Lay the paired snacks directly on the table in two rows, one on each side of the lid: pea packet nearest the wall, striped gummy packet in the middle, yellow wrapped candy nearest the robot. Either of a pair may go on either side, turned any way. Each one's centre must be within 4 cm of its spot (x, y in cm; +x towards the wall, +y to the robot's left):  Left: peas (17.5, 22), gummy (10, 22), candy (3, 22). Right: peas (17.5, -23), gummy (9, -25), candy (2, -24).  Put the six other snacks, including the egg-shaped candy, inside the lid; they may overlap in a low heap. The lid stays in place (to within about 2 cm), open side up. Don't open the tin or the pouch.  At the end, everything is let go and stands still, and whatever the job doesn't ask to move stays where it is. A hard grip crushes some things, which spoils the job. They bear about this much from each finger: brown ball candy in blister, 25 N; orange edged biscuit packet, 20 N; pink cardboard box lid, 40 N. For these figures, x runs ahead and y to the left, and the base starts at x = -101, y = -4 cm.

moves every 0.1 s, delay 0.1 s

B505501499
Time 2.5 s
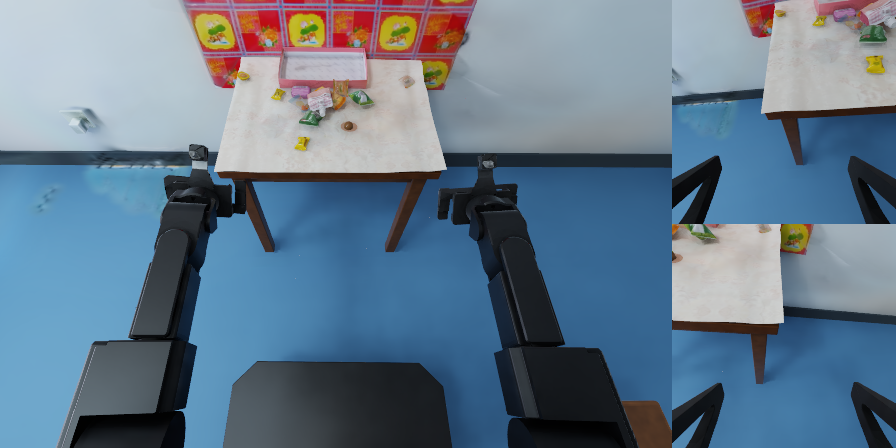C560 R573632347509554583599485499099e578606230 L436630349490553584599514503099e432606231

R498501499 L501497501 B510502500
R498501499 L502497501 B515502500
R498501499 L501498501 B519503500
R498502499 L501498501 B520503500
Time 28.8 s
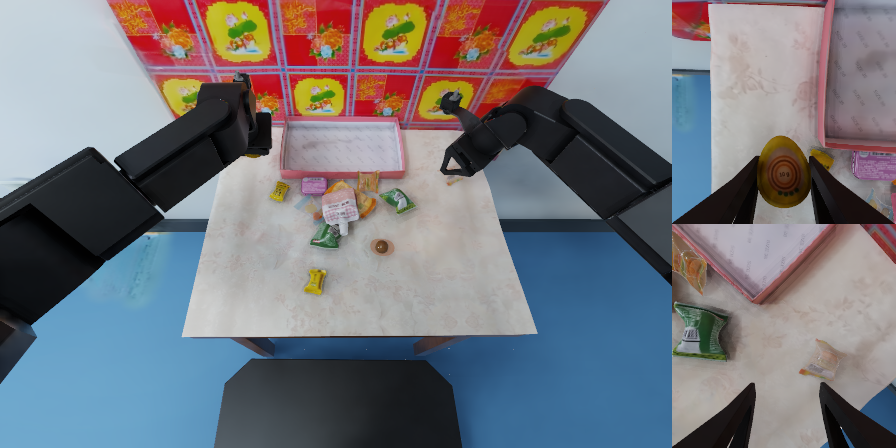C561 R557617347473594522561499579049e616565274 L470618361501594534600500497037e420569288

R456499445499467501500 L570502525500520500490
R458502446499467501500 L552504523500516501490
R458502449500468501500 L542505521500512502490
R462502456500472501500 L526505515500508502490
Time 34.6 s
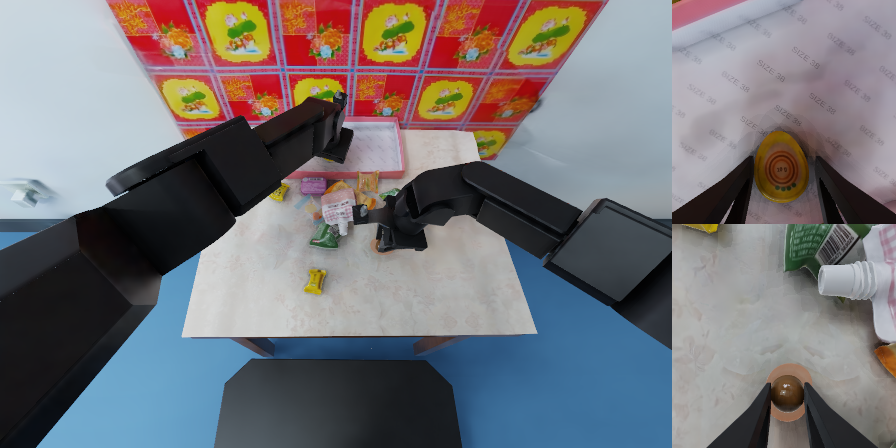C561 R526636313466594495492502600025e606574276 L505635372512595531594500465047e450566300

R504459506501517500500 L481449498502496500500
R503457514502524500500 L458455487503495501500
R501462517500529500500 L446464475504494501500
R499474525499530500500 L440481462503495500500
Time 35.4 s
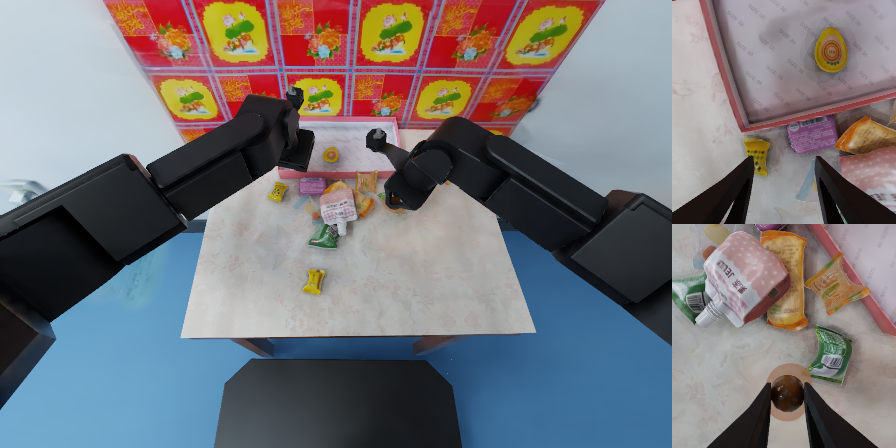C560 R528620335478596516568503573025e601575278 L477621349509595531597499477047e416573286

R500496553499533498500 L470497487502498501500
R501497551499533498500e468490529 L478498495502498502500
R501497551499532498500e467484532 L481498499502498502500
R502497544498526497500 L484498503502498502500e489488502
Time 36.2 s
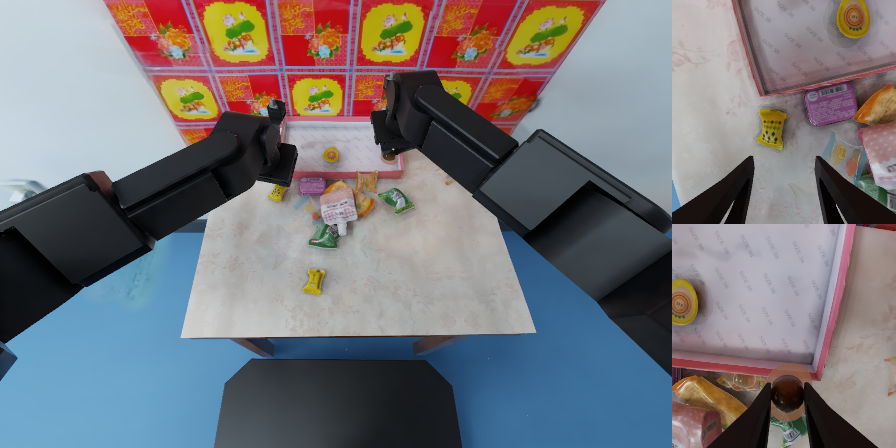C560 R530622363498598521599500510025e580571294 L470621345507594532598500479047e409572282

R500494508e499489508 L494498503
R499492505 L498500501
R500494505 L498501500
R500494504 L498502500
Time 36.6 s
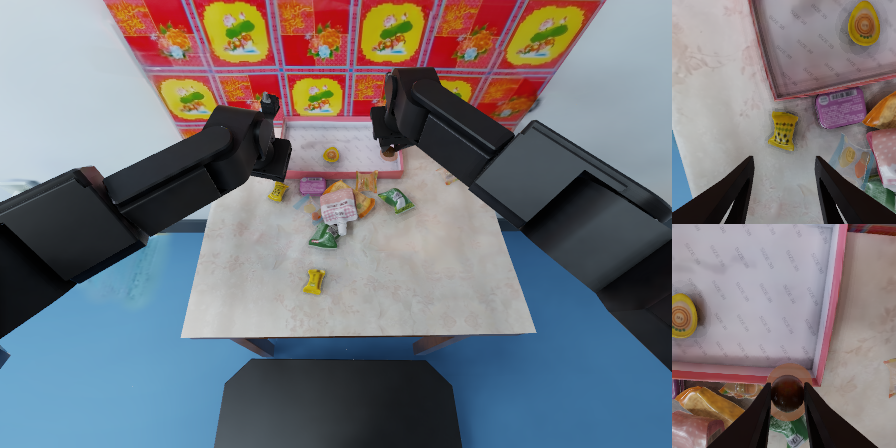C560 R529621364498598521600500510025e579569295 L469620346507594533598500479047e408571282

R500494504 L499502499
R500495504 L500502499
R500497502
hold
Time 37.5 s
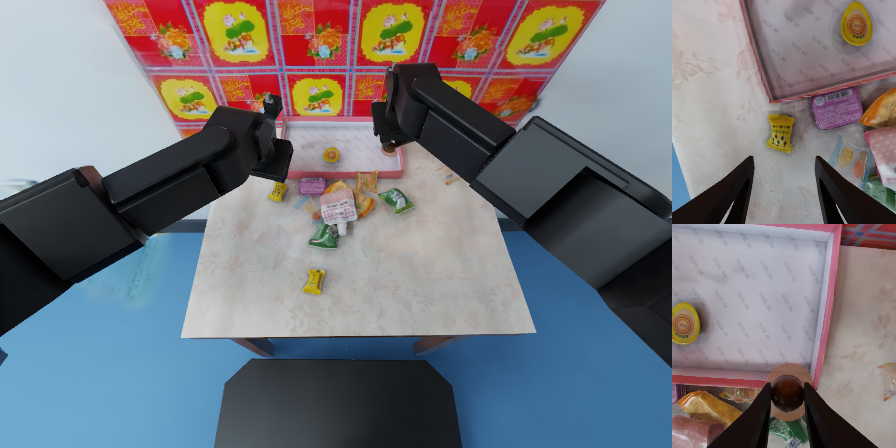C560 R531622367499597524600499509025e578569296 L471621347510593535596500472047e408571282

R496537503 L495543504498507501500
R494537499497500501500 L495545500497503501500
R497536495496501501500 L498542497496499501500
R499531493496501501500 L506531497
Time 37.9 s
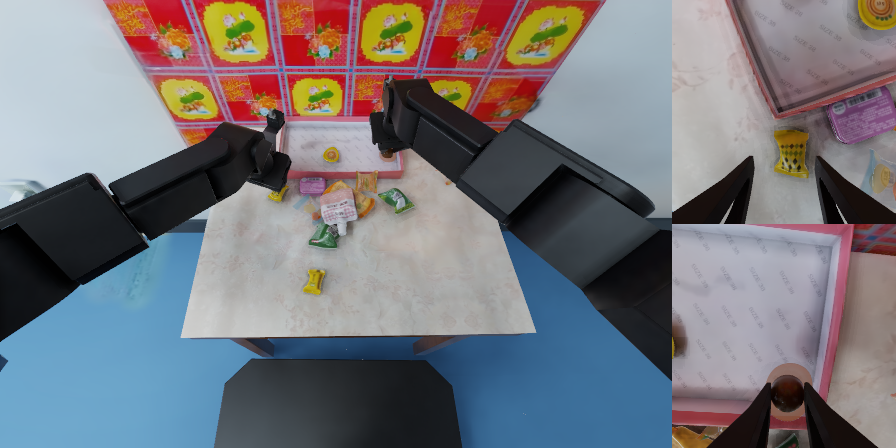C560 R531632370499597524599498510025e574570296 L465635350509594534595503468047e408572281

R498525493497501501500 L512524498
R496516494 L519516496498502498500
R494511494 L521513494498502498500
R494508494 L521512493498501498500
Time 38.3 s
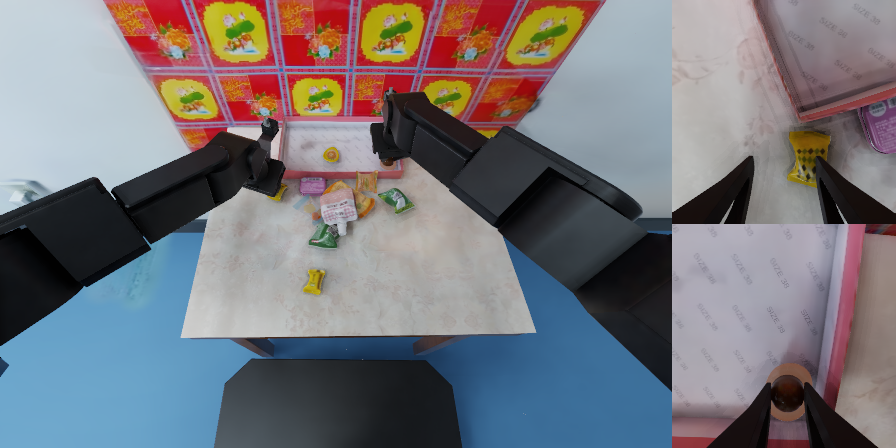C560 R532636370500597523600498510025e573571296 L464637351509593535595503468047e408572280

R493508494 L521512493498501498500
R493507494 L521512493497502498500
R493507494 L521512493497502498500
R495506495 L518511493498501498500
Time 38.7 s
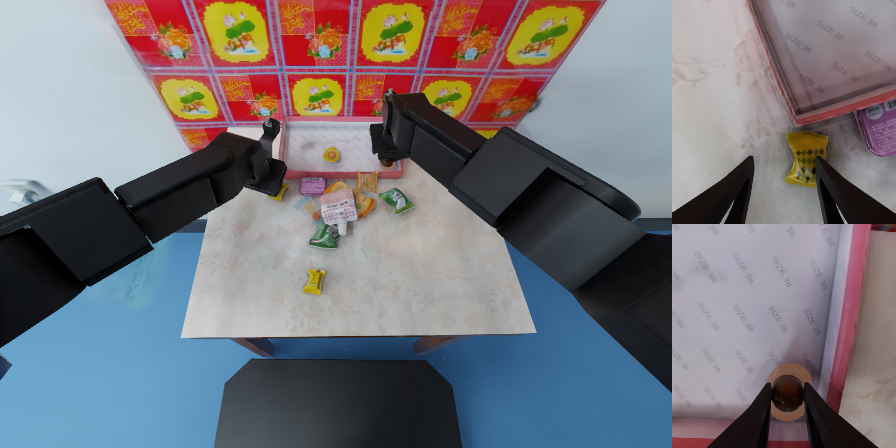C560 R531636369499597523600499510025e572571296 L465637351509593535595503468047e409573281

R498505497 L515511493
R500503499 L515511492498502499500
L512510492498502499500
L508507495
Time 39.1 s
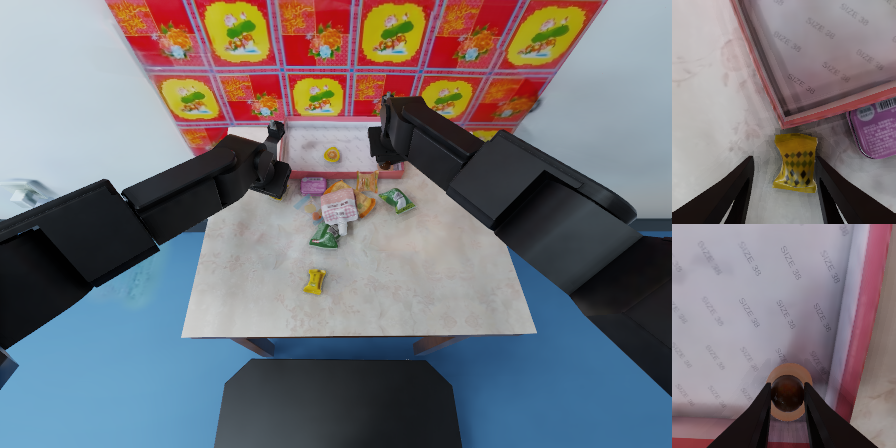C560 R530637369498598522600499509025e572571296 L467640349510594533594502467047e410574281

L507500500
L507500500
L506500500
L505500500
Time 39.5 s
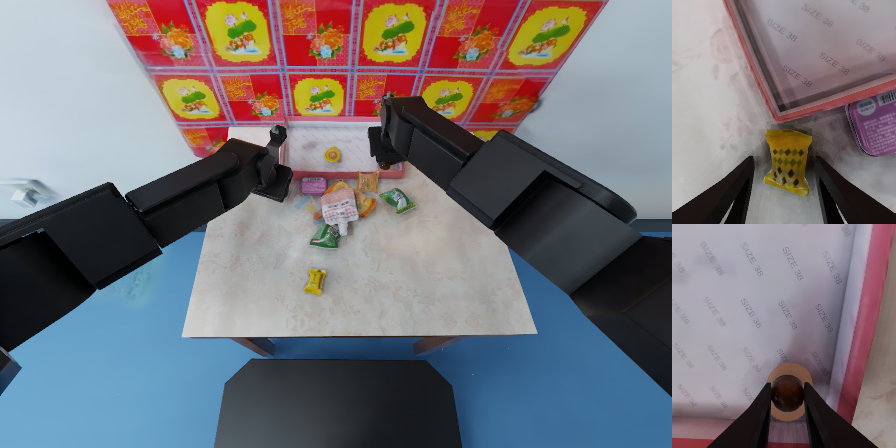C561 R533636368498598522600500509025e574570295 L472638349511594533594501466047e413573281

hold
hold
hold
R500501500500500500514 L499500500500500500495
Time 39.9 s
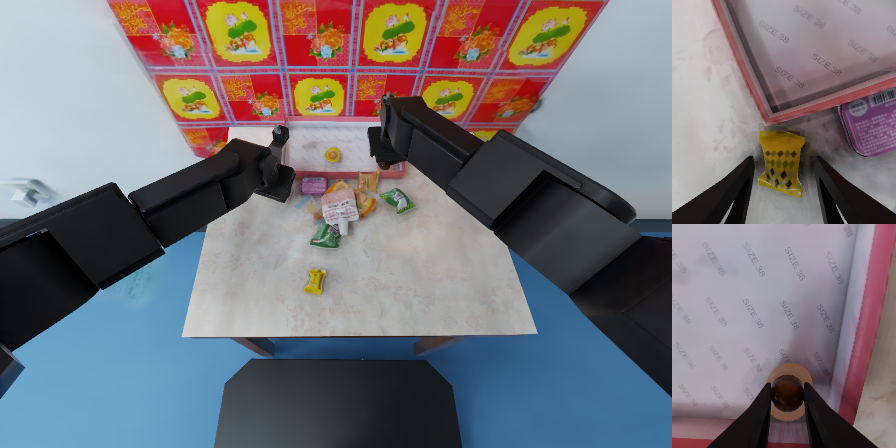C561 R533636368498598522600500509027e574570295 L472638349511594533594501466047e414574281

R500501500500500500512 L499500500500500500495
R500501500500500500508 L499500500500499500491
L499500501500499500491
L499500500500500500491
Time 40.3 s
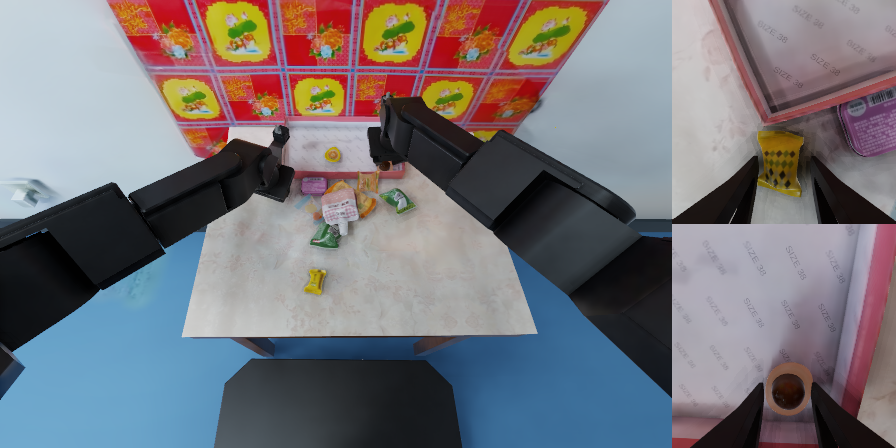C561 R533636368498598522600500509036e574570295 L472638349511594533594501466035e414574281

L499500501500500500491
L499500501500500500491
L499500501500500500491
L499500501500500500491
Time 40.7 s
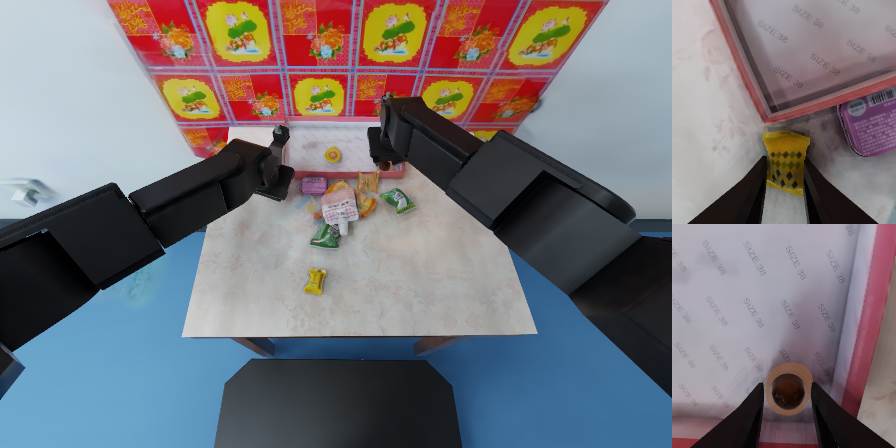C561 R533636368498598522600500509036e574570295 L472638349511594533594501466027e414574281

L499500501500500500495
L499500501500500500495
L499500501500500500495
L499500501500500500505
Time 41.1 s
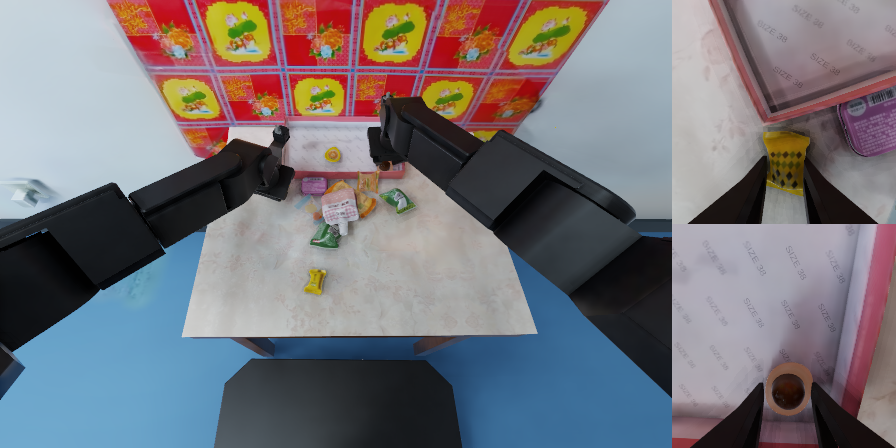C561 R533636368498598522600500509036e575570295 L472638349511594533594501466027e414574281

R501489499 L498491500
R501478498 L498482498
R499458496504491501500 L497468497501499500500
R505444494507483501500 L494455499
R513453473510479502519 L472451499504498501500
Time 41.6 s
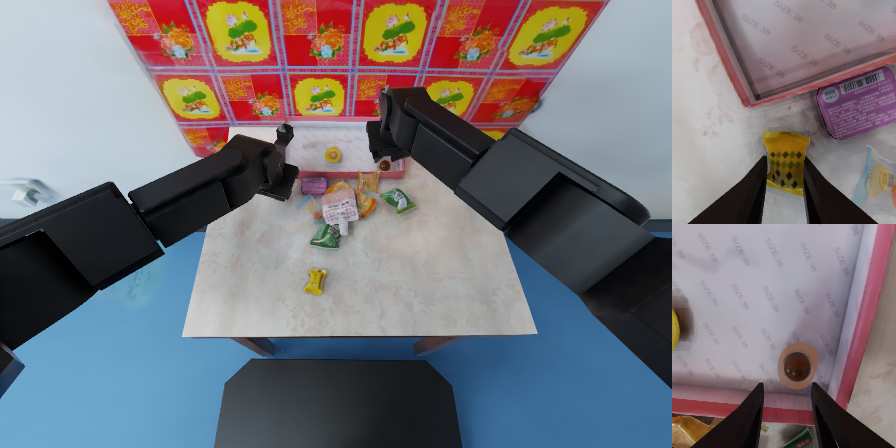C561 R532626364494598521598502519036e583570292 L477631345512595529594498465027e411572280

R515467453510477502519 L451454496504496502500
R513488440508477502526 L439474492503495502500
R510501441506478502516 L443487492502496502500
R505500459505484501514e534497477 L456496492501497502500
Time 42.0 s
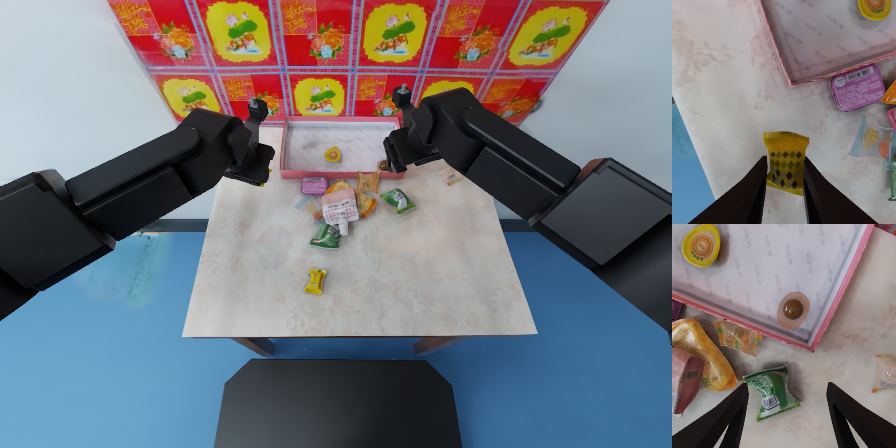C561 R538619346485595528589501546069e602570282 L462618344512594532595499469027e402566277

R505497473504490501506e524492487 L465502491500498502500
R502497487503494500500 L476501495
R502497495 L480499498501498502500
R500500497 L483498499501498502500
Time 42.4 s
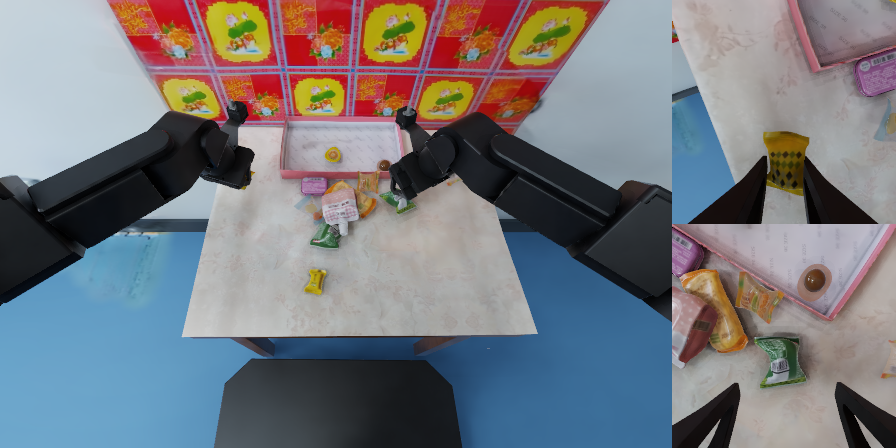C561 R539618340481594530585500553074e610569277 L458619342511594532595499469027e397564273

R501500497 L483499499501498502500
R501500497 L483499499501498502500
R501500498 L483499499500498502500
R502500499 L486500499
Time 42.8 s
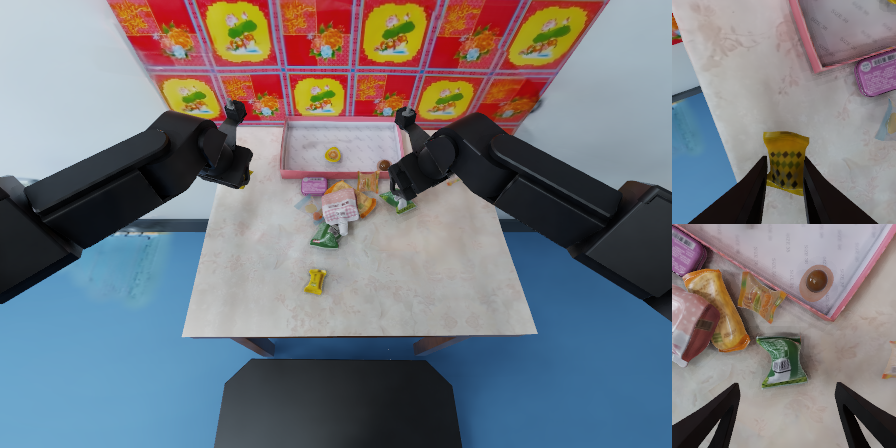C561 R539618340481594530584500554074e610569277 L455619342510594533595500469027e396564273

L493500500
L498501500
hold
hold
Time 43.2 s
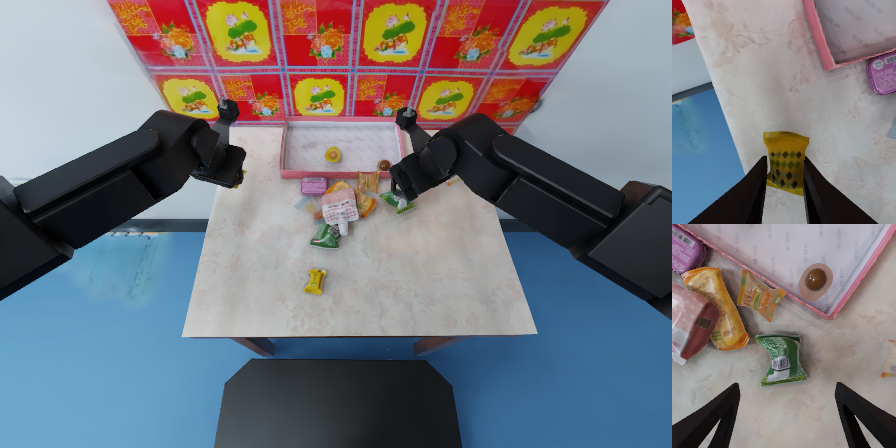C561 R539618339481593530584500555074e610569277 L454619342510594533595501470027e395564272

hold
R498509501500499500500 L499510502500499500490
R496518501500497500500 L500519503
R496532501499497499494 L501532503
R497542501498497499494 L505541505
R495541501 L510541504
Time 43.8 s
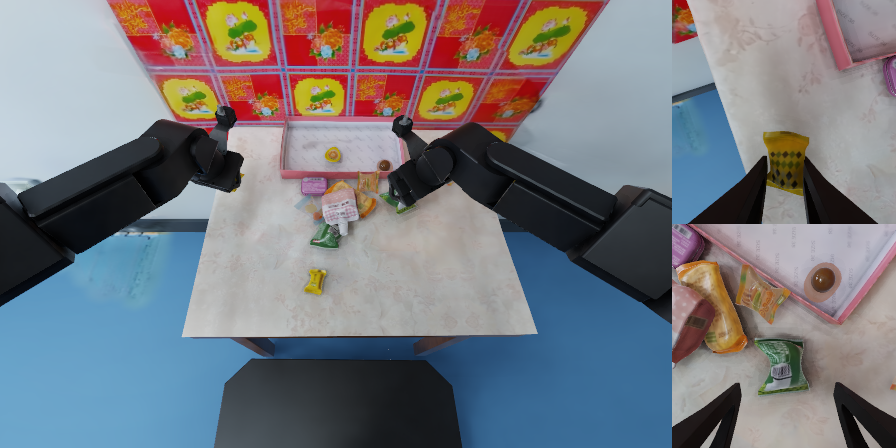C561 R538626340479593530581500559068e609570277 L449626344508594534596502472027e396565271

R498535503 L519537502
R499526504 L525528501499503498490
R499521503 L522523502499502498490
R498513501 L521515501
